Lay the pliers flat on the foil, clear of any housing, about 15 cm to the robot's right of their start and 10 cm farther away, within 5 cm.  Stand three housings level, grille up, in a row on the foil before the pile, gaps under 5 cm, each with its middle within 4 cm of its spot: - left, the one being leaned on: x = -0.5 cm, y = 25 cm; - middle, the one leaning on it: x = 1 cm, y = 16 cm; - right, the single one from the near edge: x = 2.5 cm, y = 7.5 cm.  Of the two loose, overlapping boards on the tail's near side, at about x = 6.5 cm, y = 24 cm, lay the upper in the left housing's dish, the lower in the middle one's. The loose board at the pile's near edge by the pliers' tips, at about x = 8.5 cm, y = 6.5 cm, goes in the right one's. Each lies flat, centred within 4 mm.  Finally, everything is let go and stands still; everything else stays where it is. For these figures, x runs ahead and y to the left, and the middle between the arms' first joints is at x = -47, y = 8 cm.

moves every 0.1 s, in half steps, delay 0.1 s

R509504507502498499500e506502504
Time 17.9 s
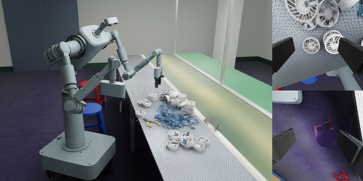C520 R463656600497600501594503467088e408636574 L551681788500600501466501406088e490658814

R533516530506490500500e523504515
R564534555511482500500e540506528
R587550583513474501500e558508540
R602564605513468501500e574506553
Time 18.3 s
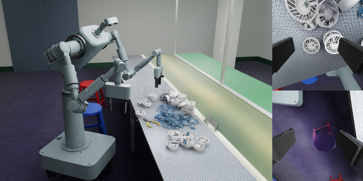C520 R475664610496600508598506479088e415637579 L551681788500600501466501406088e490658814

R611572625511462500500e582502565
R610578638508458499500e590496573
R604582645506456498500e590490579
R593582644499454496500e588484585
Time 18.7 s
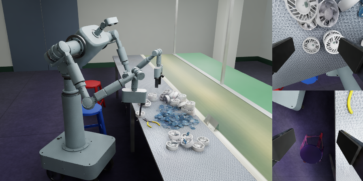C520 R497680634494599512600506505088e430637591 L551681788500600501466501406088e490658814

R581576636493454494500e582478587
R572566622493456492500e572474584
R560556603491460493500e561472575
R546544581491466493500e550472564
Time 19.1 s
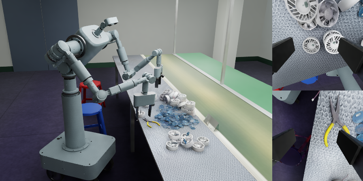C520 R516699662496600504591502541088e447632609 L551681788500600501466501406088e490658814

R535530558493474492500e535478547
R522514535494484496500e520486531
R507502519497494499500e510494515
R502496510
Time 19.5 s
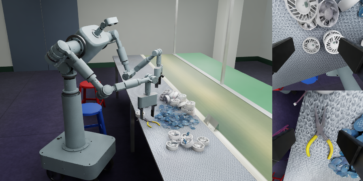C520 R520703669499600499585501552088e453629616 L551681788500600501466501406088e490658814

R500496506
R500496506
R500496506
R501498504
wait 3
R501506504500500500460
R503512507500500500460
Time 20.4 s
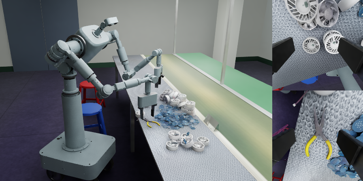C520 R521703670499600499585501552069e453629617 L551681788499600501466501406088e490658814

R501514508500500500477
R500512506500500500494
R502510506
R502508506
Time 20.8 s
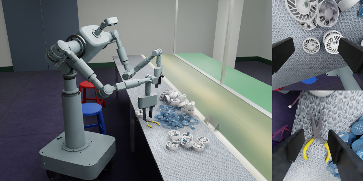C520 R521706671500600499585501552048e453629619 L551681788499600501466501406088e490658814

R500508504
R501508504
R501506502
R500504500
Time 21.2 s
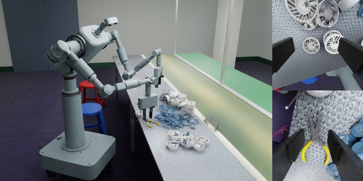C520 R522707672500600499585501552047e453629620 L551681788499600501466501406088e490658814

R500506500
R500506500
R498506501
R500506500
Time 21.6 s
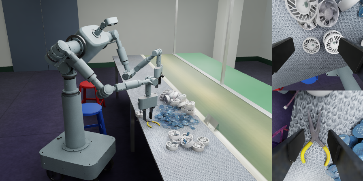C520 R522708672500600499585501552047e453630620 L551681788499600501466501406088e490658814

R500506500
R500504500
R500504500
R500504500
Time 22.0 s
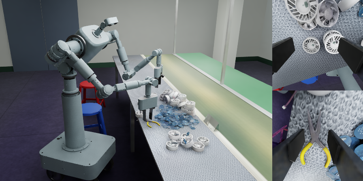C520 R522710672500600499585501552047e453630620 L551681788499600501466501406088e490658814

R500504500
R501506502
R500506500
R500504500
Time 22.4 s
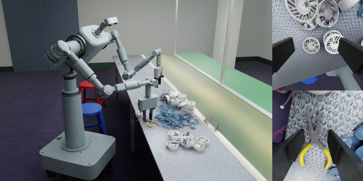C520 R522711672500600499585501552047e453630620 L551681788499600501466501406088e490658814

R500504500
R500504500
hold
hold
